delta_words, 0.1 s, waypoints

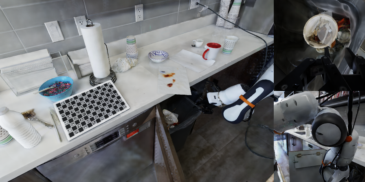R 379 779 686, -45 81 37, 61 59 -53, 33. Camera 530, -3 65 76, 100 5 0

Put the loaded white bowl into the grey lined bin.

R right 3 up 16 near 13 tipaway 1 ccw 1 open 1
